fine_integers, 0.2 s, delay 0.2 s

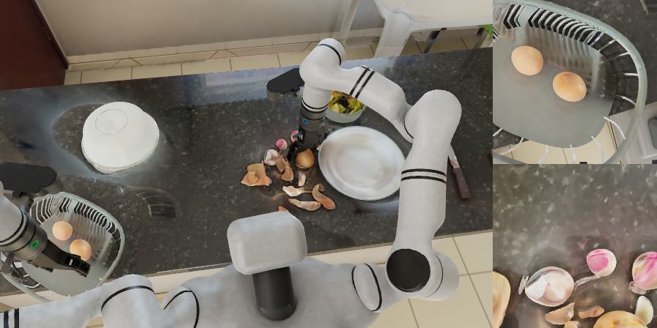R 380 -147 41, 0 0 -100, 45 -89 0, 62. L 119 376 155, 0 0 -100, -27 -96 0, 62. Camera -137 69 883, 52 -7 -85, -13 -99 0
37997,-14743,4148,30518,7302,-57,6200,11860,37596,15455,-31121,4218,-52,6200

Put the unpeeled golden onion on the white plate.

38004,-14731,3118,30537,7284,-92,5706,11868,37602,15444,-31122,4218,-48,6200
